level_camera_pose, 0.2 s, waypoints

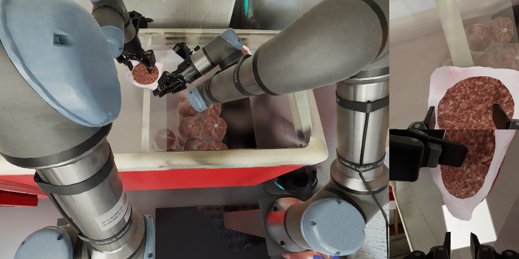R -76 718 409, -77 54 -34, 50 84 22, 26. L -146 718 505, 17 99 -4, 96 -17 -21, 71. Camera 722, 7 93 36, 100 -7 0
R481679352423554466550584522026 L464679376517599496596483479071

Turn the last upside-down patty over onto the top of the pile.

R481679352423554466549584522026 L466679376517598496596482477070
